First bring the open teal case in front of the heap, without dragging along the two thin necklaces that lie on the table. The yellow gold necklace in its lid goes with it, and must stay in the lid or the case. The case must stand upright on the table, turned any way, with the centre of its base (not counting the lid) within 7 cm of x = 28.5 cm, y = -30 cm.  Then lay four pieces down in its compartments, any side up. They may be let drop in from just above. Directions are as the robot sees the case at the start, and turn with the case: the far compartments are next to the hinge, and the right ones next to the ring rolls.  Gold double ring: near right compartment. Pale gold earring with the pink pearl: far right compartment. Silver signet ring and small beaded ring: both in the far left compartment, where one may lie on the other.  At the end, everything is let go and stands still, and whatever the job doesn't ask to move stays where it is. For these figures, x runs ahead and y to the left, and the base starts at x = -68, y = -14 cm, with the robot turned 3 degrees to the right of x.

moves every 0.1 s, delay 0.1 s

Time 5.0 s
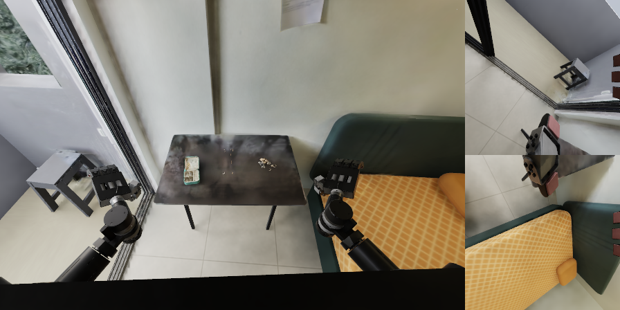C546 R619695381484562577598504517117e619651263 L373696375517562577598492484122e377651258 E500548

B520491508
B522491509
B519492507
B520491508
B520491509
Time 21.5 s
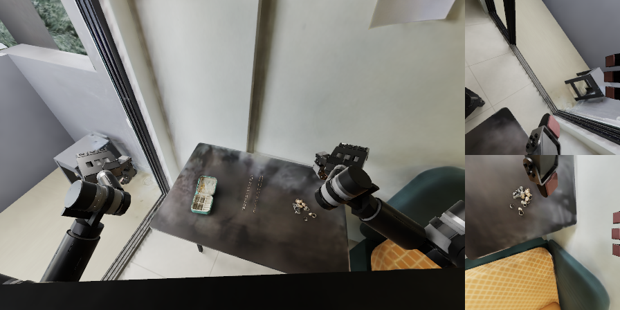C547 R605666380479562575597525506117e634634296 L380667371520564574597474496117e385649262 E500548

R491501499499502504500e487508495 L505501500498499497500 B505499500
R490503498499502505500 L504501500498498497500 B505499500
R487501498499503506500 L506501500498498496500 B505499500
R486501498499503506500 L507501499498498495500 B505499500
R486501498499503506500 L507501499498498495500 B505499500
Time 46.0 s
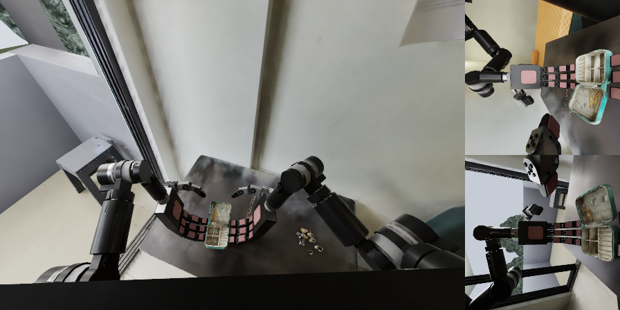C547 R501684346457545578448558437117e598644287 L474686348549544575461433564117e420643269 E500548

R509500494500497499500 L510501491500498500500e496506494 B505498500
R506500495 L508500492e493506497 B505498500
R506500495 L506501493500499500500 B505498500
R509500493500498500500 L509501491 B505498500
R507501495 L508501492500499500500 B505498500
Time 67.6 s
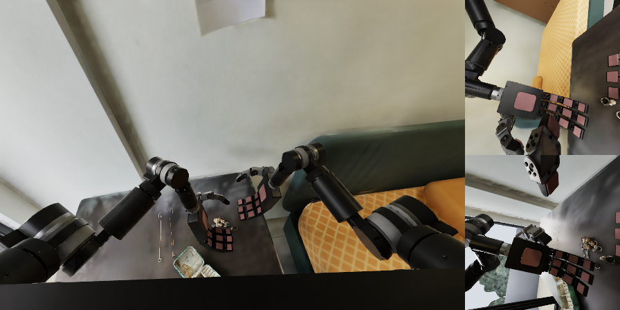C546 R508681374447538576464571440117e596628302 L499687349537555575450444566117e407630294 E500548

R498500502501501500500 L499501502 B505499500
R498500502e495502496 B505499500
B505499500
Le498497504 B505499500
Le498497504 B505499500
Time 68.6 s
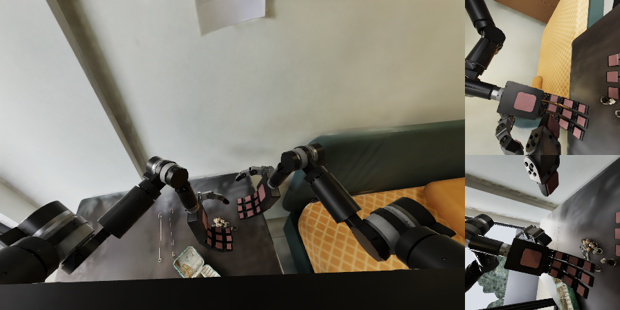C546 R508681375448537577463572441117e594628301 L499687350537555575450444566117e407629295 E500548

B505499500
R498502499 L502502501 B505499500
R496503498 L505503501499500501500 B505499500
R494504497 L507504500 B505499500
R493504496 L509504501 B505499500
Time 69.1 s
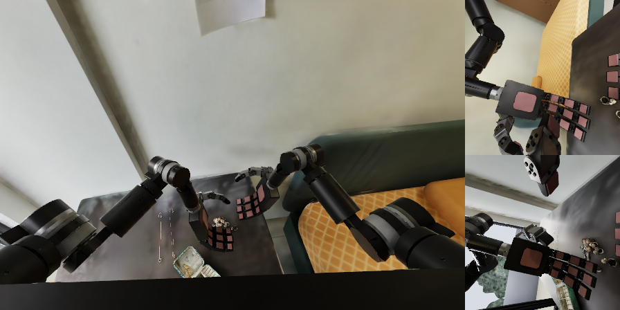C546 R507682374448537577463572441117e594628301 L500688350536556575450444566117e408628295 E500548

R494504496 L508504501500501501500 B505499500
R494504497 L507504500 B505499500
R494504497 L507504500499500501500 B505499500
R495503497 L506504500 B505499500
R496503498 L506503501 B505499500
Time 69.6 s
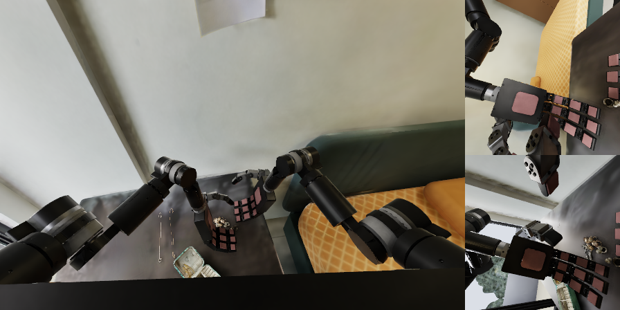C546 R503684372448537577463572441117e592629300 L504690350536557574451444567117e413626296 E500548

R496503498 L505503500500500501500 B505499500
R497503498 L504503500 B505499500
R497503498 L504502500 B505499500
R497502499 L503502500 B505499500
R498502499 L503503501 B505499500
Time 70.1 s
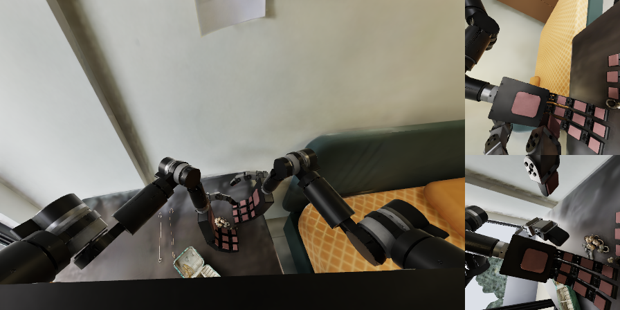C546 R502685371448537577463571441117e590629299 L506692351535557574452443567117e416624296 E500548

R499502499 L502502501500501501500 B505499500
R499502499e495501496 L501502500 B505499500
R499503500e495501496 L500502500 B505499500
R499503500 L500503500 B505499500
R500502500 L500503500 B505499500
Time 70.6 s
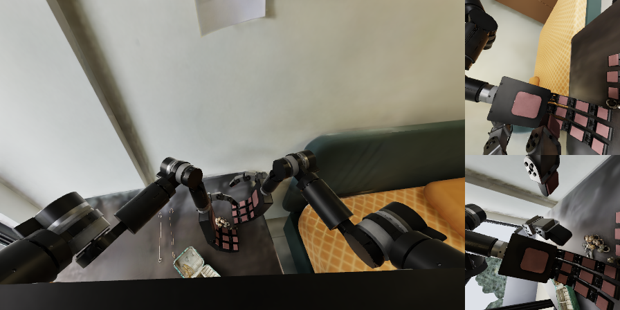C546 R501686371448537577463572441117e589629298 L507693351536558574453443567117e418624297 E500548

R500502500 L500503499 B505499500
L500502499 B505499500
R500502499 L500502500 B505499500
R500502498 L500502501 B505499500
R500502498 L500502502 B505499500
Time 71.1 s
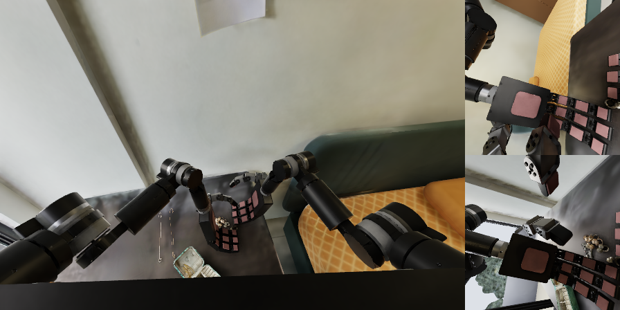C546 R501687371448537577463571441117e589629298 L507694351536558574453443567117e418624296 E500548

R500501498 L500501502 B505499500
L500500502 B505499500
R500500498 L500500502 B505499500
R501500498 L500500502 B505499500
R501500498 L500500502 B505499500
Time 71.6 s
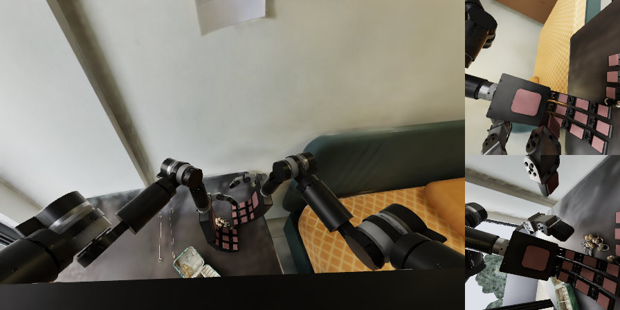C546 R501687370448537577463572441117e589630297 L507694352536558573453443568117e419623297 E500548

B505499500
B505499500
B505499500
B505499500
R500500499 L500499502 B505499500
R500499499 L500498502 B505499500
R500496498 L500494502 B505499500
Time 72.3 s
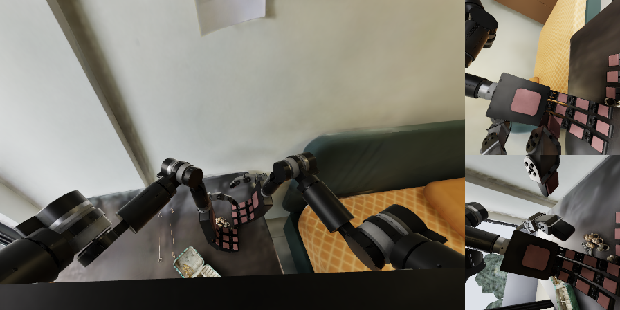C546 R501687370448537577463572441117e589630297 L507694352536558573453443568117e419623297 E500548

R500492498 L500491502 B505499500
R499489498 L499489501 B505499500
R499487497 L498487500 B505499500
R498486495 L497485497 B505499500
R497485493 L497484495 B505499500
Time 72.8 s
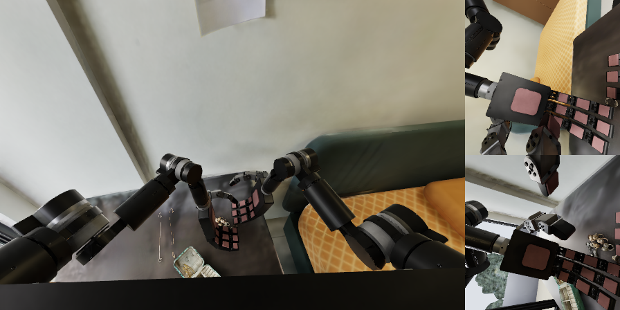C546 R501681369448536577463572441117e590630297 L507688351536558573453443568117e417622298 E500548

R498488494 L497488496 B505499500
R498492495 L498492498 B505499500
R499497497 L499496500 B505499500
B505499500
B505499500
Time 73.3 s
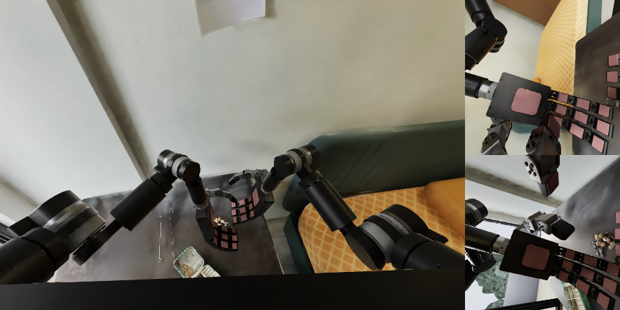C546 R500677367448536577463572441117e590630297 L506684349536558573453443568117e415623298 E500548

B505499500
B505499500
B505499500
B505499500
B505499500
R498501494 L497500497 B505499500
R496501490 L495500493 B505499500
R495501487 L495501490 B505499500
R494501486 L494501489 B505499500
R494501486 L493501488 B505499500
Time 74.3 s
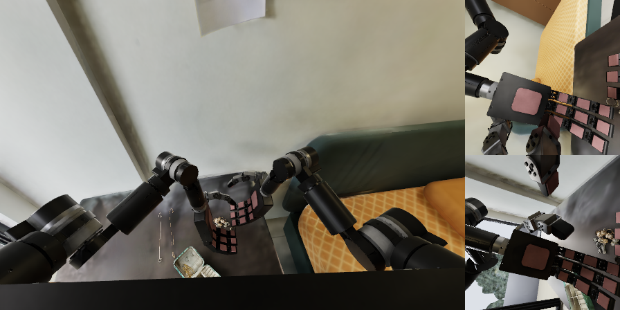C546 R499677364448536577463572441117e589632295 L505683345536558573453443568117e412626296 E500548

R494501486 L494501488 B505499500
R496501490 L496501493 B505499500
R496501490 L495500493 B505499500
R494501487 L494500490 B505499500
R494501485 L494501488 B505499500
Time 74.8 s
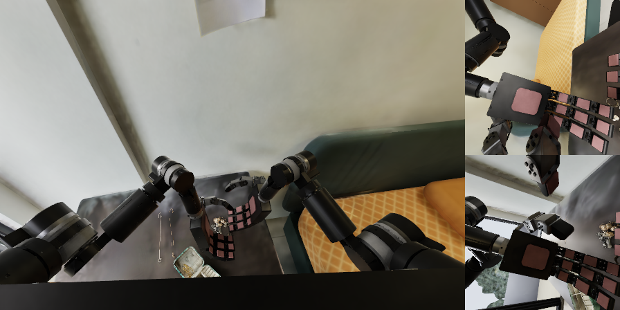C546 R496677358448536577463572441117e589634291 L502683340536558573453443568117e408630293 E500548

R494501485 L494501488 B505499500
R494501486 L494501489 B505499500
R494501486e502503498 L494500489 B505499500
R494501486e502503498 L494500488 B505499500
R494501486 L494501489 B505499500
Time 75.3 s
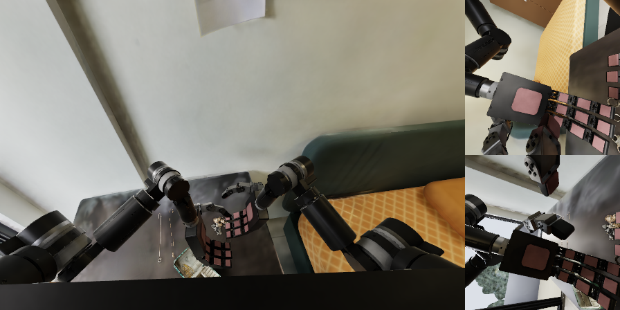C546 R493677351448536577463572441117e588636288 L499683333536558573453443568117e404634289 E500548

R494501486 L493501489 B505499500
R494501486 L493501489 B505499500
R494501486 L494501489 B505499500
R494501486 L494500488 B505499500
R494501486 L494500488 B505499500
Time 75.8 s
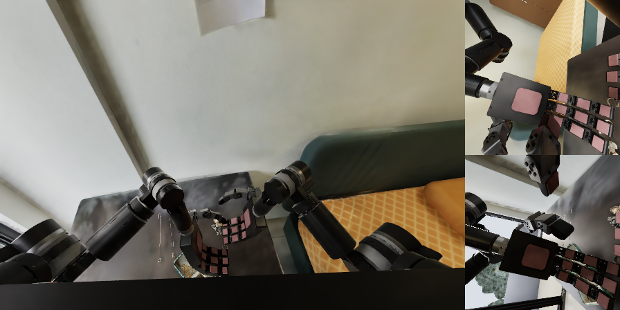C546 R491677344448536577463572441117e587638285 L496684326536558573453443568117e401637286 E500548

R494501485 L494501488 B505499500
R494501486e501502498 L494501489 B505499500
R494501486e502502499 L494500489 B505499500
R495501486 L494500489 B505499500
R494501486 L494501488 B505499500
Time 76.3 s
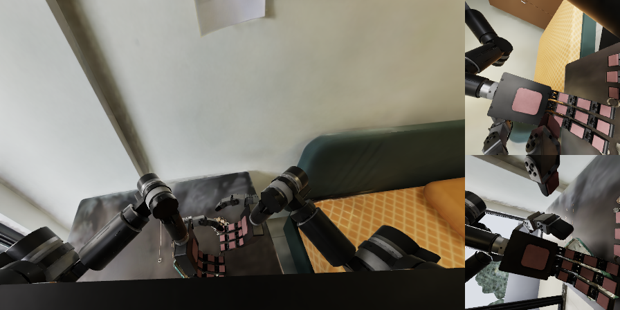C546 R488677337448536577463572441117e587639282 L493683319536558573453443568117e397640282 E500548

R494500486 L494501488 B505499500
R494500486 L494500489 B505499500
R494501486 L494500489e497507488 B505499500
R494501485 L494501489e497507487 B505499500
R494501485 L494501488 B505499500
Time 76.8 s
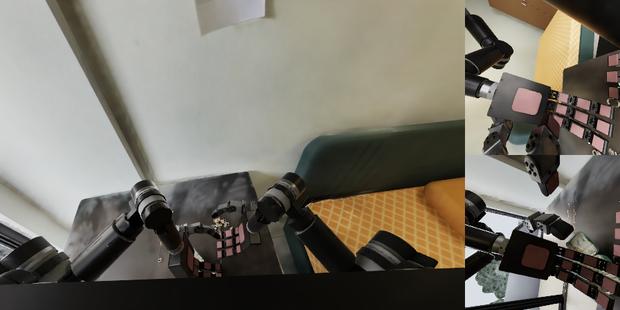C546 R485677331448536577463572441117e585641279 L491683313536558573454443568117e395643277 E500548

R494501486e501501500 L494500488 B505499500
R494501486e501501501 L494500489 B505499500
R495501486 L494500489 B505499500
R494501486 L494501489 B505499500
R494501487 L494501490 B505499500
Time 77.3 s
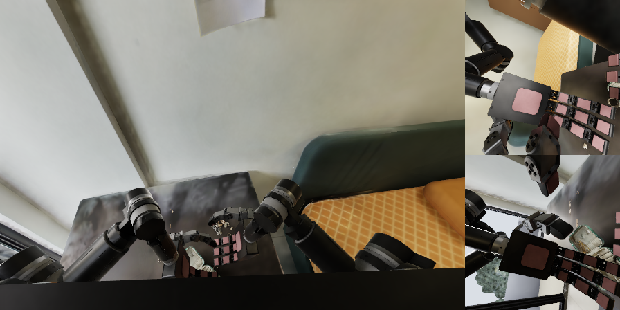C546 R482677324448536577463572441117e585641277 L488683306536558573453443568117e392646272 E500548

R495500487 L494501490 B505499500
R496500488 L495500491 B505499500
R496501490 L496500493 B505499500
R496501491e501500503 L496501494 B505499500
R496501491e502499504 L497501494 B505499500
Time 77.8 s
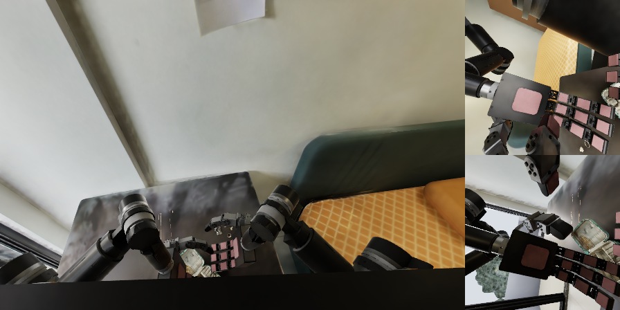C546 R480677319448536578462572441117e584642274 L486684301536558573454443568117e390647268 E500548

R497501492 L497501495 B505499500
R497501493 L497501495 B505499500
R498501493 L497501496 B505499500
R498501493 L497500496 B505499500
R498501494 L497500497 B505499500
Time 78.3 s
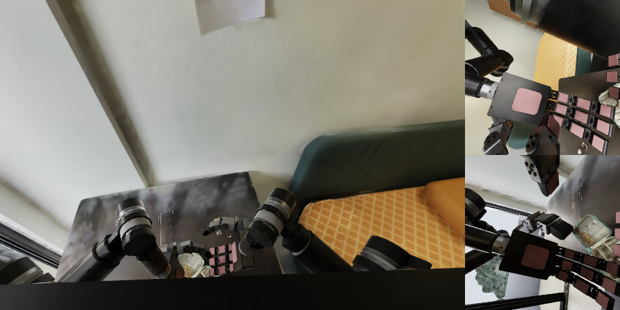C546 R479677315448536577463572441117e584642275 L484684297536558573453443568117e388648266 E500548

R498501495 L498501497 B505499500
R498501495e502499505 L498501498 B505499500
R498501495e502499506 L498501498 B505499500
R499501496 L499500498 B505499500
R499501496 L499500499 B505499500
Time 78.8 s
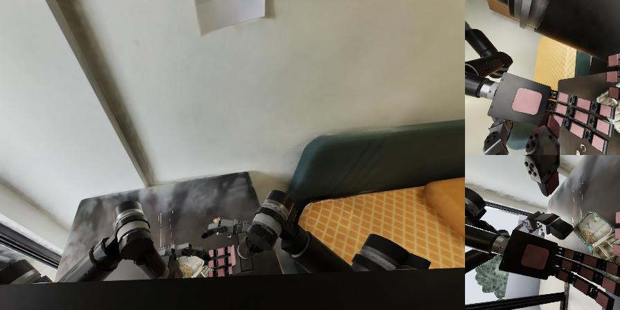C546 R478677314448536577463572441117e584642275 L483684295536558573453443568117e387649265 E500548

R499501497 B505499500
R499501497 L499501499 B505499500
R499501496 L499501499e501502494 B505499500
R499501496 L498500499 B505499500
R499500496e501499505 L499500499 B505499500
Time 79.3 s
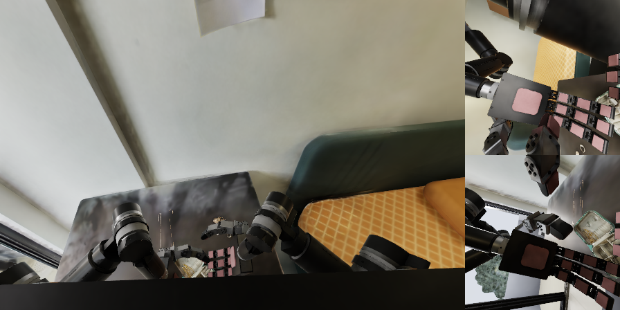C546 R478678312448536577463572441117e584642275 L483684294536558573454443568117e387649263 E500548

R499500496e502498506 L499501499 B505499500
R499501496 L499501499 B505499499
R499501497 L498500499 B505499500
R498501497 L498500499 B505499500
R498501496 L499501499 B505499500
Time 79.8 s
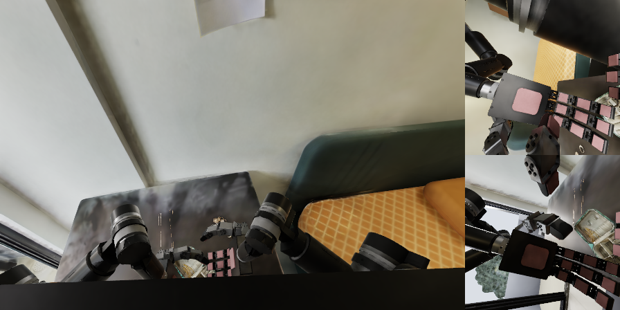C546 R477678311448536577463572441117e584642276 L482684293536558573453443568117e387650262 E500548

R499501497 B505499500
R500501498 B505499500
B505499500
B505499500
B505499500
B505499500
B505499500
B505499500
B505499500
R500500498 L499500500 B505499500
R499500497 L499500499 B505499500
R499501498 L499500498 B505499500
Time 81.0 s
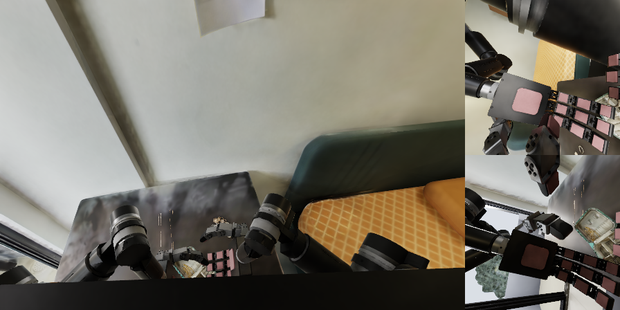C546 R477678311448536577463572441117e584642276 L482684292536558573453443568117e387650261 E500548

R500501500 L500500498 B505499500
R500500501 L500500498 B505499500
R500500502 L500500498 B505499500
R500499503 L500499497 B505499500
R500498503 L500498497 B505499500
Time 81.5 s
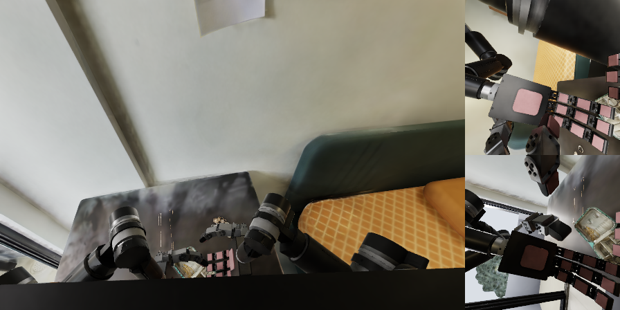C546 R477678311448537577463572441117e584642276 L482684292536558574453443567117e386650261 E500548

R505492502 L495492497 B505499500
R511486502 L490487498 B505499500
R512485502 L489486499 B505499500
R511487502 L490487499 B505499500
R506493501 L495493500 B505499500
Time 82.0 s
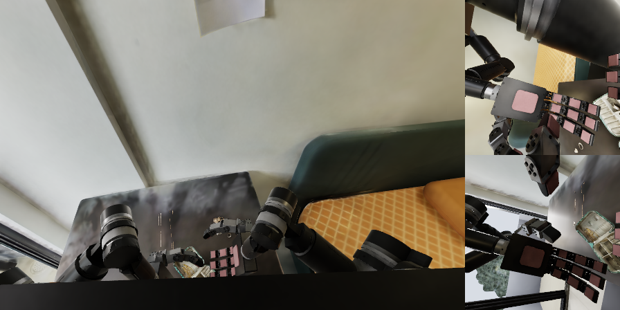C546 R481672312448537577463571440117e585641278 L478679290536558573453443567117e385650261 E500548

R502498501 L499498500 B505499500
B505499500
B505499500
B505499500
R502501505 L502501505 B505499500
R505502510 L503502510 B505499500
R507502512 L504502512 B505499500
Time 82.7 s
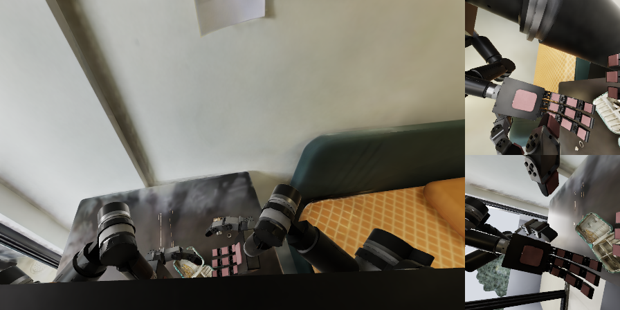C546 R482671313448537577463572440117e587641279 L478678292536558574453443567117e385649262 E500548

R507502512500500501500 L504502512 B505499500
R506502513 L504502512 B505499500
R507503513 L504503512 B505499500
R507503513 L504503512 B505499500
R505502508500500501500 L503501507 B505499500
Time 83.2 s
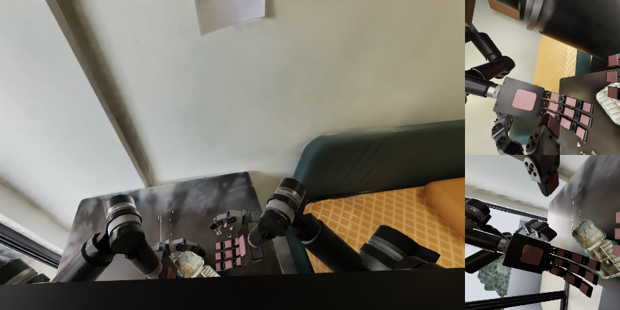C546 R485673320447537577463571440117e590641282 L480679298536558574453443567117e387648266 E500548

R504501508 L503501507 B505499500
R506502511 L504502510 B505499500
R507502513 L504502512500499499500 B505499500
R507502513500500501500 L504502512 B505499500
R506502513 L504502512 B505499500
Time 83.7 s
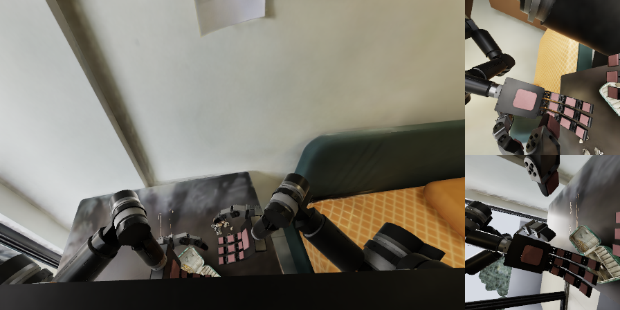C546 R488673325446536576462571440117e593641284 L482680303536557574452443567117e388647269 E500548

R507503513 L504502512 B505499500
R505502508 L503502508 B505499500
R505501508500500501500 L503502508 B505499500
R505502511 L504502510 B505499500
R507503513 L504502512 B505499500
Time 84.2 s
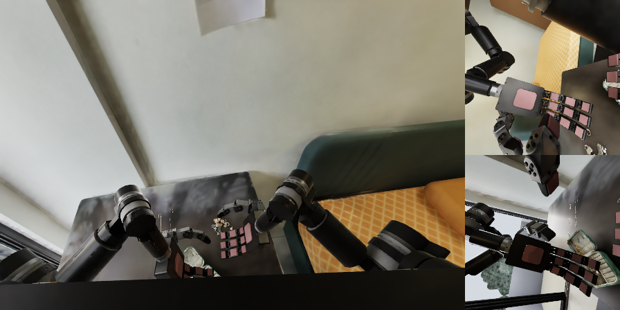C546 R491674331446535576461570440117e596640286 L483681309536557574452444567117e390646272 E500548

R507502513 L504502512 B505499500
R507502513500500501500 L504502512e507499502 B505499500
R507502513 L504502512e507499502 B505499500
R505502508 L503501507 B505499500
R504501508 L503501508 B505499500
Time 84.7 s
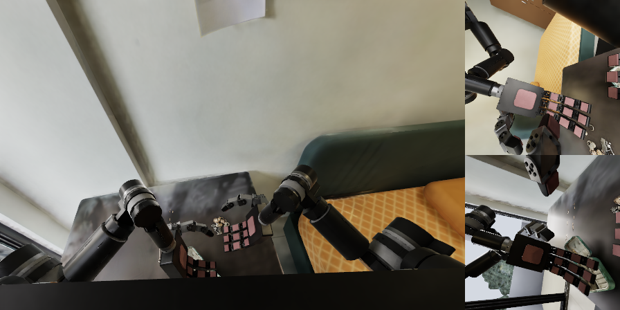C546 R494675337445535576461570440117e599639288 L485682315535557574452444567117e392644275 E500548

R505502511500500501500 L504502511 B505499500
R507502513 L504502512 B505499500
R507502513 L504502511 B505499500
R507502513499500501500 L504502512500500499500 B505499500
R507502513 L504502512 B505499500
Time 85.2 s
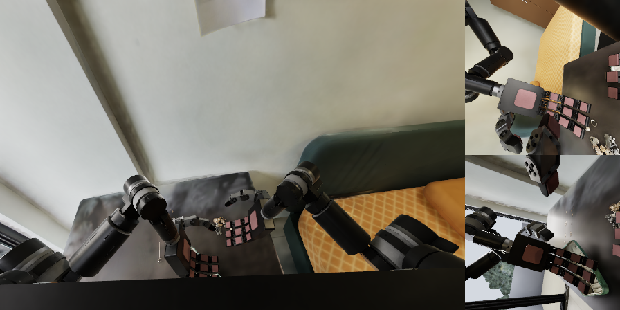C546 R497676343445534576460569440117e600638290 L487683321536557574452444567117e394643278 E500548

R505502509 L503502508 B505499500
R504502508 L503502508 B505499500
R505502511500500501500 L504502510 B505499500
R507502513 L504502512 B505499500
R507502513 L504502512 B505499500
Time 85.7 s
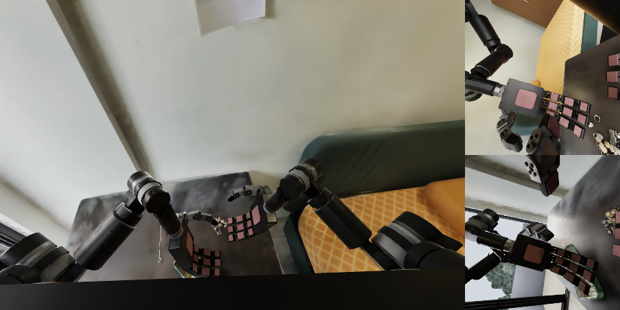C546 R499677349444534576459568439117e602637292 L489684326536557574451444567117e396641280 E500548

R507502513 L504502512 B505499500
R507502512500500501500 L504502512 B505499500
R504501508 L503501508 B505499500
R504502508 L503501507 B505499500
R506502511 L504502510 B505499500
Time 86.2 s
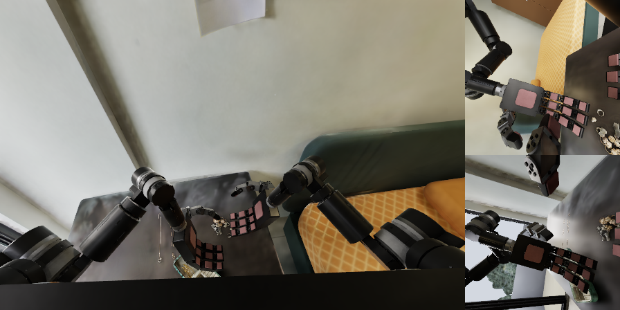C546 R502678355444533576459568439117e604636294 L491685332536557574451444567117e398639284 E500548

R507502513500500501500 L504502512 B505499500
R507502513 L504502512 B505499500
R507502512 L504502512500500499500 B505499500
R506502511 L504502511 B505499500
R504501509500500501500 L503501508 B505499500
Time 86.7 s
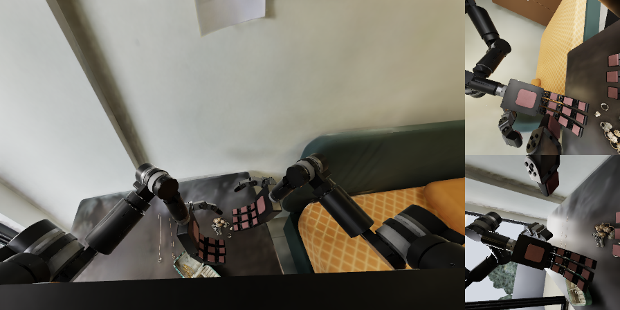C546 R505679361443533575458567439117e605634297 L492686338537557574451444567117e401636287 E500548

R504501508 L503501507 B505499500
R505502508 L503501507e507498500 B505499500
R504501508 L503501507 B505499500
R503501507 L503501506 B505499500
R503501506500500501500 L502501506 B505499500
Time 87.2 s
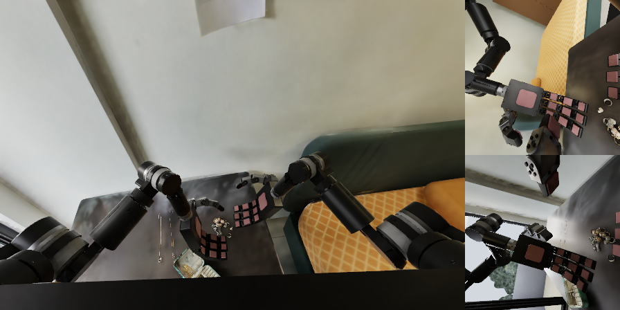C546 R507680365443532575458567439117e605633298 L494686342537557574451444567117e403635288 E500548

R503501506 L502501506 B505499500
R503501506 L502501505 B505499500
R503501505 L501501504 B505499500
R502501504 L501501504 B505499500
R502500504 L501500504 B505499500
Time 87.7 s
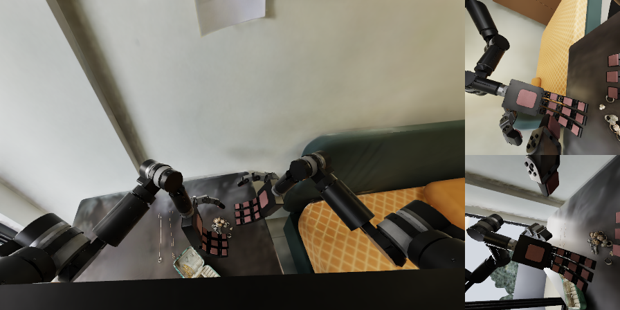C546 R509680368443532575457567439117e606632299 L495687344537557574451444567117e405633290 E500548

R502500504e496501498 L501500503 B505499500
R502500503e496502497 L501501503 B505499500
R500501501 L501501502 B505499500
R501501502 L501500502 B505499500
R501500502 L501500502 B505499500
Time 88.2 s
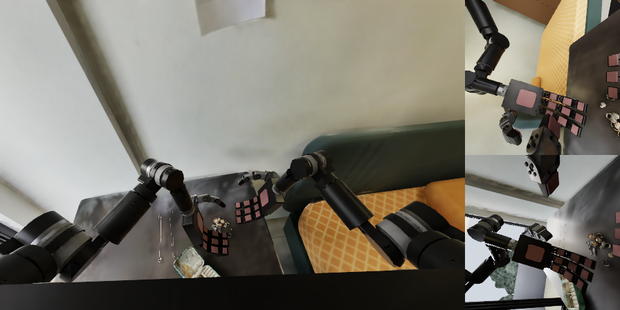C546 R509681370443532575457567439117e604632299 L495687346537557574451444567117e406632291 E500548

R501500502 L501500502 B505499500
R501501502 L501500502 B505499500
R501500502 L501501502 B505499500
R501500502500500501500 L501501502 B505499500
R501500503 B505499500
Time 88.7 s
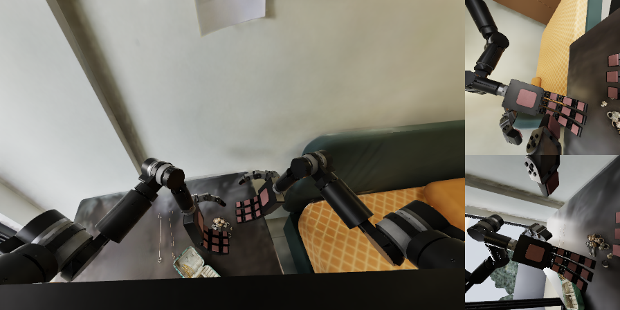C546 R510681371442532575457567439117e604632300 L496687347537557574451444567117e406632292 E500548

R502501502 L500500502 B505499500
R501501502 L501500502 B505499500
R501501502 L501500502 B505499500
R501500502 L501501502 B505499500
Re495501497 B505499500
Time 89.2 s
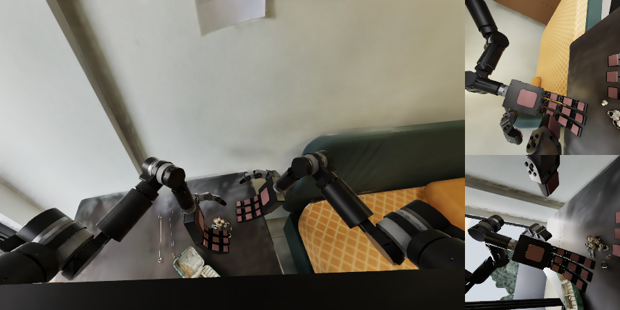C546 R510681372442532575457566439117e605632300 L496687348537557574451444567117e407631292 E500548

Re495502497 B505499500
B505499500
B505499500
B505499500
B505499500
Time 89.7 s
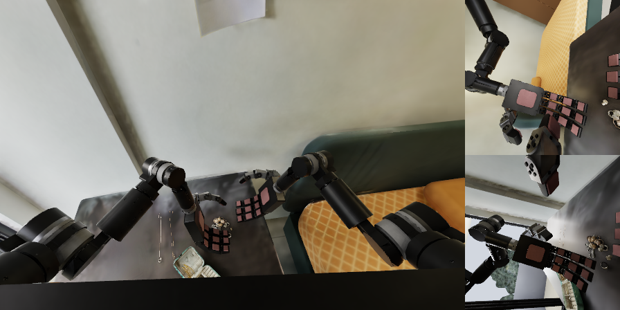C546 R510681372442531575456566439117e603632299 L496687348537557574451444567117e407631292 E500548

B505499500
B505499500
B505499500
R498501500 L502501501 B505499500
R497502500 L504502501 B505499500
R494503499 L508503502500500502500 B505499500
R492504498 L510504502500500504500 B505499500
R494503498 L508502501
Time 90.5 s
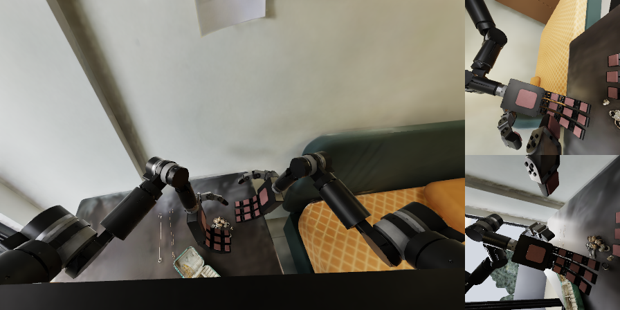C546 R509682372442531575456566439117e602632299 L498689349535558574452443567117e410629293 E500548

R495503499 L507502501500501502500 B505499500
R494504499 L507503502 B505499500
R494503498 L508502502500500502500
R495503498 L507503501500500503500
R495503499 L507502501 B505499500
